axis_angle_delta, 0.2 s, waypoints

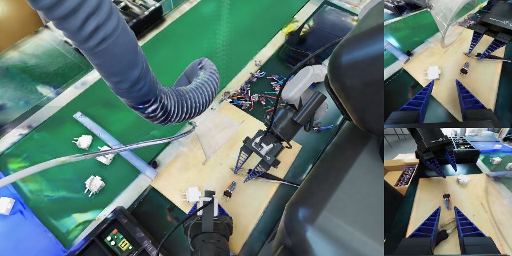R 216 -56 48, 5 86 -51, 100 -5 0, 36. L 233 80 55, 54 -62 -57, -76 -65 0, 58. Camera 117 275 844, 34 -39 -86, -75 -66 0

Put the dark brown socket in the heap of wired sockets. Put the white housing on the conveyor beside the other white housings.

right position: -0.1 0.8 -0.2; rotation: 0.92 0.25 0.31 0.2; gripper: 3.6
left position: 0.9 0.8 0.0; rotation: 0.25 0.28 0.93 3.8; gripper: 5.8
